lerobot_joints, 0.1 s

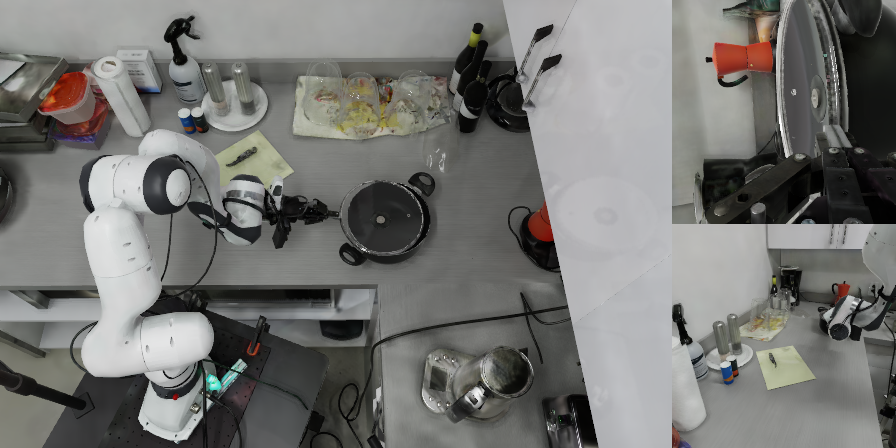R joints 31 37 -30 -129 -95 124 75, 543 -203 129, 33 -91 -26, -7 25 -97, 0. Camera -122 -452 1474, 42 16 -89, 35 -94 0
{"j1.pos": 30.8, "j2.pos": 37.2, "j3.pos": -30.3, "j4.pos": -128.8, "j5.pos": -94.6, "j6.pos": 124.3, "j7.pos": 75.4, "grip.pos": 1}

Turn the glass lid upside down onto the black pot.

{"j1.pos": 29.4, "j2.pos": 39.4, "j3.pos": -30.5, "j4.pos": -126.5, "j5.pos": -95.2, "j6.pos": 125.2, "j7.pos": 74.5, "grip.pos": 1}
